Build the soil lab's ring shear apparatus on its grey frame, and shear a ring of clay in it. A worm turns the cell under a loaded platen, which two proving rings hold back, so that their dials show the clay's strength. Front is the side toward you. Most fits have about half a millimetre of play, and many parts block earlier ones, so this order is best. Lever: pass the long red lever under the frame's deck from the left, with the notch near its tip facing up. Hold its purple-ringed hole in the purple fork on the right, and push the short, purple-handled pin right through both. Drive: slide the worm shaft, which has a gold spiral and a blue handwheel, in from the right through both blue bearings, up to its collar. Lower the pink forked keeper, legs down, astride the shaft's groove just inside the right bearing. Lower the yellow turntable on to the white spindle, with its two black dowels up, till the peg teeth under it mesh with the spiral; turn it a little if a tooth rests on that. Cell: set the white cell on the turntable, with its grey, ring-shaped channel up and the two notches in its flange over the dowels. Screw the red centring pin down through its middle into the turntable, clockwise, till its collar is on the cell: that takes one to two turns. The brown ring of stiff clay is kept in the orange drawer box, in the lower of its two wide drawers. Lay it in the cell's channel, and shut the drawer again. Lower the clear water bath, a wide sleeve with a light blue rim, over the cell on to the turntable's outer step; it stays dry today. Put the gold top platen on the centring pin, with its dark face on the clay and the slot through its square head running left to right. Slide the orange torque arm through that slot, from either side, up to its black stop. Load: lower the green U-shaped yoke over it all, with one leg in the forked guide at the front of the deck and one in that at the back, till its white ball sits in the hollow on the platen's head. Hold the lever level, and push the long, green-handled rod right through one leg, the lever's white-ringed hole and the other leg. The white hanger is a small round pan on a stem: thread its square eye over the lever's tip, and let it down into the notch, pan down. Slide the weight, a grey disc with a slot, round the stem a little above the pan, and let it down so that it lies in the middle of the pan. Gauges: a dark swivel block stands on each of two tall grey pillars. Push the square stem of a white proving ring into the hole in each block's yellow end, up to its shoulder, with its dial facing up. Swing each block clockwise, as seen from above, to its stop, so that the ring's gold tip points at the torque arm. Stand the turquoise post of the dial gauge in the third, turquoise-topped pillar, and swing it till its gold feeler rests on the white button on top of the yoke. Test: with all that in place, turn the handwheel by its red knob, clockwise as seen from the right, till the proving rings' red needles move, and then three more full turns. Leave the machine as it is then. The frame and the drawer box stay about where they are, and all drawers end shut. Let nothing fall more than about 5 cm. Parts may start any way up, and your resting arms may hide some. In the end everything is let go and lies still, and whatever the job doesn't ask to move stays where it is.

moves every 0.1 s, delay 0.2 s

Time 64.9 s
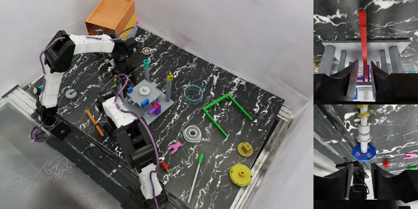C558 R472758361508599486582501557038 L474766440515598485571500570024

hold
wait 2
R501510500500500500508
R502521498500500499508
R503530497500499499509
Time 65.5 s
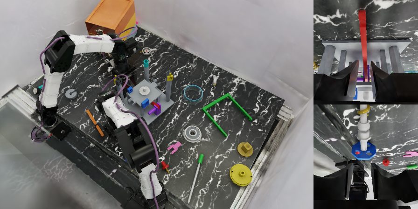C558 R472758360509598485582501557039 L474766440515598485571500570024

R504537494
R503536496
R501533498
R500527500
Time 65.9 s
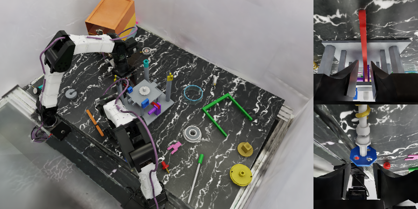C558 R473764358511598484582500557048 L474766440515598485571500570024

R500523499
R500517499
R500512499
R501509498
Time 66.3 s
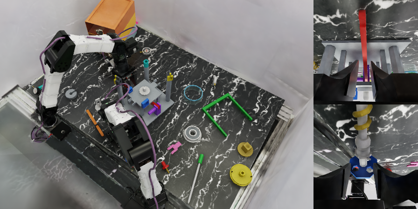C558 R473770358510598485582500558048 L474766440515598485571500570024

R502509497
R502508496
R502507496
R501504498500500500460
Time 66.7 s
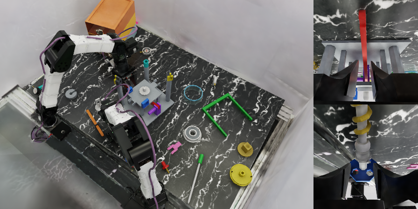C558 R473771359510598486582500558048 L474766440515598485571500570024

R500502500500500500460
R499500500500500500462
R499499500500500500486
R499499500500500500486
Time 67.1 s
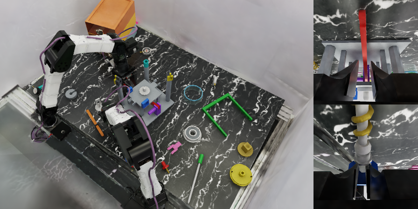C558 R474773358510598485582500558015 L474766440515598485571500570024

R499499501500500500486
R499491500
R499482500
R499476500
R500470501
R499473502
R500478501
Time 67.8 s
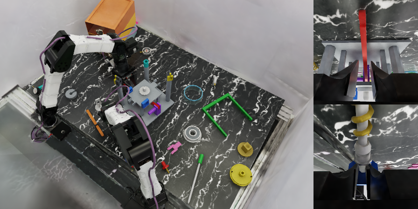C558 R474772357511598484581500558016 L474766440515598485571500570024

R500482500
R500483501
R499484502503501502490
R499484503503501502490
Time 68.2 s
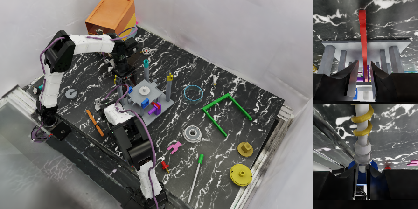C558 R474769357512598482581500558016 L474766440515598485571500570024

R499485503503501502490
R499490503
R500496501
hold
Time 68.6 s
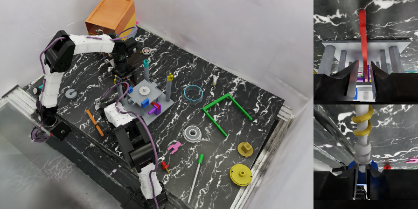C558 R474766358511598485581500558016 L474766440515598485571500570024

R500503499
R499503500
R499503500
R499503500
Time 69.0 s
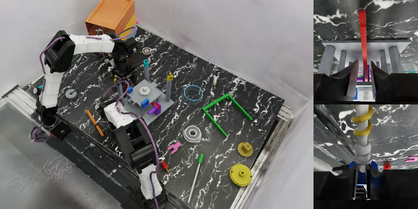C558 R474765358511598485581500558016 L474766440515598485571500570024

R499503500
R499503500
R499503500
R500503500
R500502500
R507500503505497496490 L492491504504505498500
R515497506511494492490 L483481508508510495500
R530491511522490487490 L468466514515518492500
R543484514531487482490 L456452521521524489500
R555478518541484480490 L453449525525527489500
R561477525547484478490 L455455523527528491500
R563482527546486475490 L464470517523524495500
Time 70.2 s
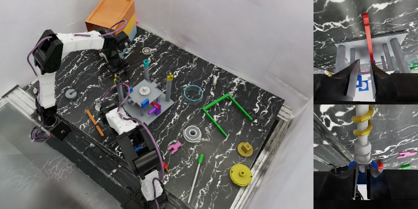C558 R481764358521598502577483562016 L465756443521598494579487560024

R562485529543488472490 L471482513519521498500
R556484531539492471490 L483493510512514500500
R552482529535494470490 L491499509508509501500
R551475526533499468490 L497502507505506501500
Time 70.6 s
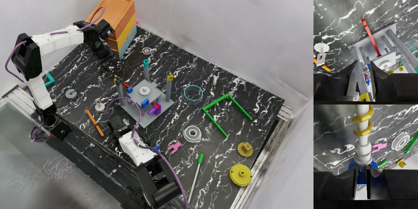C558 R498762359535585539560447560016 L454744447529595509587470539024

R550470524532502465490 L499503506504504500500
R546466522530506467490 L500502506503502500500
R542463521529508469490 L500502506503502500500
R533462523527509476490 L500501506
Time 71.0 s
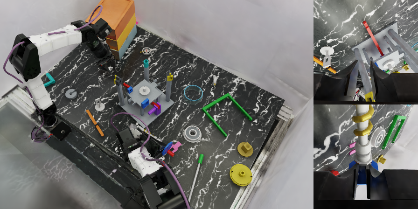C558 R512762363551562559539422548016 L452744447529595510589469533024

R527465524525509482490 L500501505
R517469525521508488490 L500501503
R511472524520507493490
R501476524517506495490
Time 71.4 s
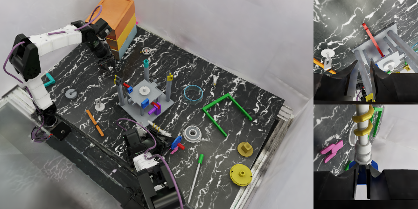C558 R521757369564540565523409534016 L452744448530595512590468531024

R494479524514505497490
R491480522513505498490
R489478521513505499490
R492480514512505499490
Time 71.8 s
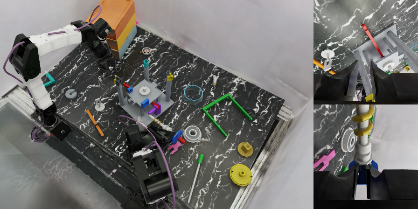C558 R521756375566534567519406529016 L452744449530595513590468531024

R495482510511505500490
R497484506510505500490
R498485505510505500490
R499486504509505500490
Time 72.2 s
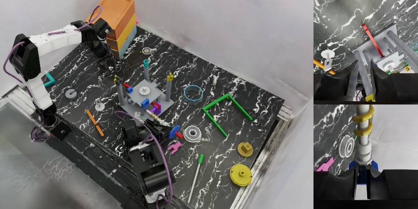C558 R518754379566532568518405526016 L452744449530595512590468531024

R500488503509505500490
R501487502509505500490
R501487502509505500490
R501487502509505500490
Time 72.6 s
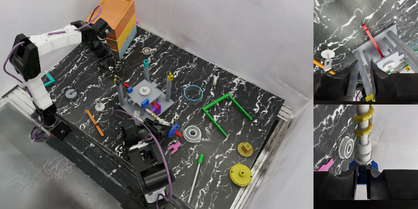C558 R517754380566531568518405526016 L452744449530595512590468531024

R501486502509505500490
R500487502509505500490
R500490502507504500490
R500494501505502500490
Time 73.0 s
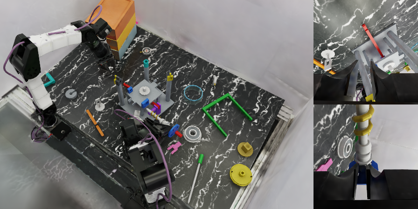C558 R518753380568529567518404523016 L452744449530595512590468531024

hold
hold
R500502499
R500503499
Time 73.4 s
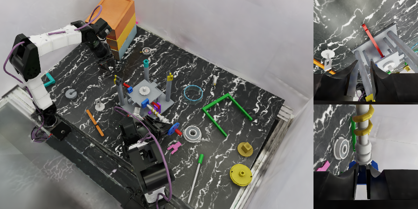C558 R517750381570525567519403516016 L452744449530595512590468531024

R500503499
R500503499
R500503499
R500503499
R500503499
R500503499
R500503499497499500490
R499503500497499500490
R498503501497499500490
R497502503
R496501505
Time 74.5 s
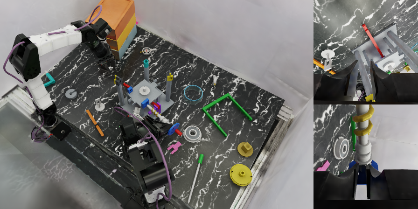C558 R518750380570525567519403517016 L452744449530595512590468531024

R495500506
R494498508
R494497509502499502490
R492496512503500503490
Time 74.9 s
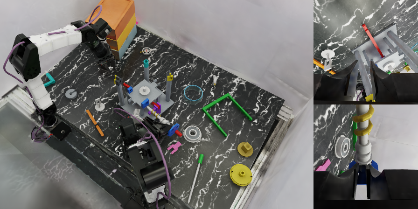C558 R517752380570526566517404520016 L452744449530595512590468531024

R490495514503500503490
R487495516503500503490
R487495516504500503490
R487496515503499503490
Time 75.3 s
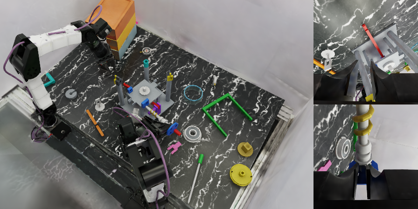C558 R516752382570527566517404521016 L452744449530595512590468531024

R489497512502500502490
R491497510
R491497511
R490497511
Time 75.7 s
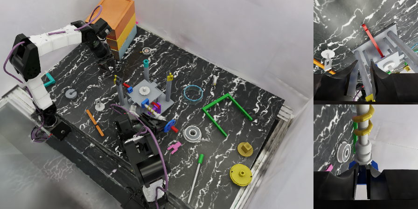C558 R513751385570527567517404520016 L452744449530595512590468531024

R491497510
R494497507
R497497505
R498497504
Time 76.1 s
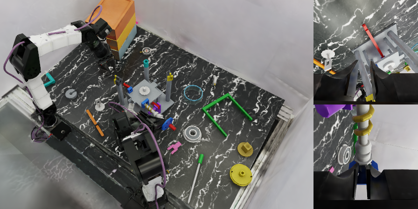C558 R511751387569527567518404520016 L452744449529595512590468531024

R497497504
R498497504
R498497503
R499497502
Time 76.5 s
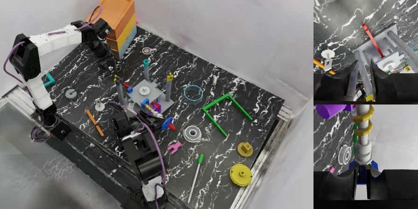C558 R511751387569527567518404520016 L452744449529595512590468531024

R499498501
hold
hold
hold
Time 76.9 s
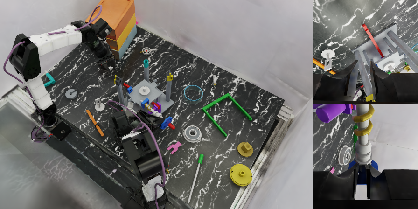C558 R510751388569527567519404520016 L452744449529595512590468531024

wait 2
R496499504
R492498509501500500490
R488498513
R486499514
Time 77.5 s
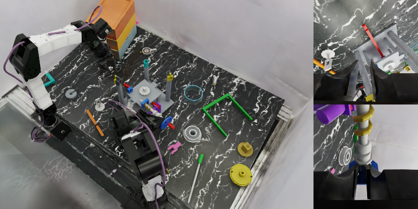C558 R510751389569527567519404519016 L452744449529595512590468531024

R487500513
R488500512
R493500507
R495500505
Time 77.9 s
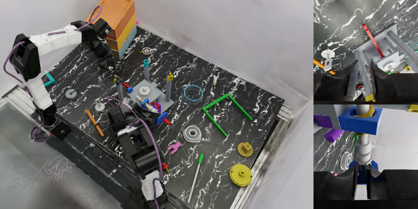C558 R505750394568527568520404518016 L452744449529595512590468531024

R496500503
R496499504
R496499504
R497499503
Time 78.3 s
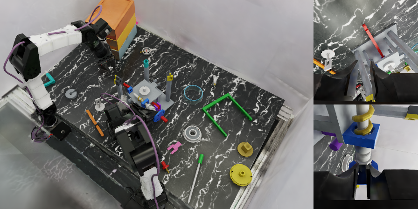C558 R502751397568527568520404518016 L452744449529595512590468531024

R497500503
R496500503
R498500502
hold
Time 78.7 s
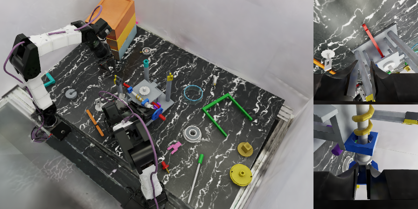C558 R500750399568527568521404518016 L452744449529595512590468531024

R501499498
R502499497
R502499497
R502499498
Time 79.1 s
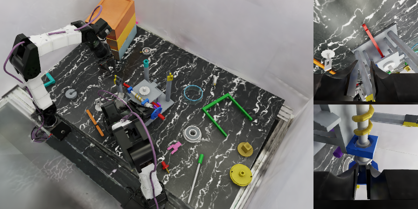C558 R499751399568527568520404518016 L452744449529595512590468531024

R501500498
hold
hold
hold
